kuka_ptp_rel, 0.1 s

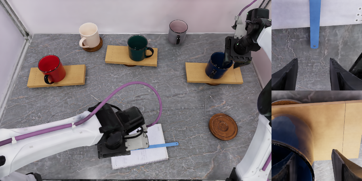R joints -12 127 112 -52 -2 -5, 485 -397 88, 38 -4 -93, -11 -99 0, 40. L joints -58 95 62 -58 0 24, 143 103 60, 0 1 -100, -99 -12 0, 37. Camera 1 -5 718, 49 0 -87, 0 -100 -1

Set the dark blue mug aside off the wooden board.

R: PTP_REL {A1 -0.03, A2 0.09, A3 0.06, A4 0.04, A5 -0.01, A6 -0.03}
R: GRIP(40.5)
L: GRIP(35.8)
